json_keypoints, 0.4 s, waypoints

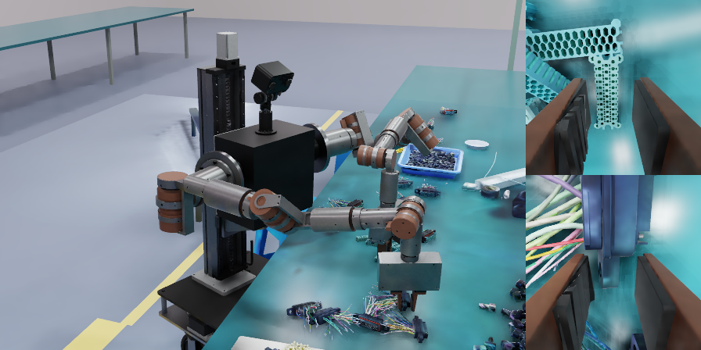R 743 -188 26, -8 16 -98, 76 65 4, 24. L 555 -7 34, 0 0 -100, 21 -98 0, 23. Base. Camera 1440 -1401 861, -66 67 -34, 71 70 0
{"right": {"points": [752.4, -206.7, 144.3, 726.6, -201.8, 25.2, 759.8, -173.6, 27.1]}, "left": {"points": [554.3, -7.1, 153.6, 559.1, -28.4, 33.6, 550.1, 13.7, 33.6]}, "base": [0.0, 0.0, 0.000]}

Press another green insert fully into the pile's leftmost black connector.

{"right": {"points": [752.3, -206.5, 144.3, 726.7, -201.7, 25.2, 759.7, -173.7, 27.1]}, "left": {"points": [553.1, -7.6, 146.1, 558.1, -28.7, 26.2, 549.2, 12.7, 26.0]}}
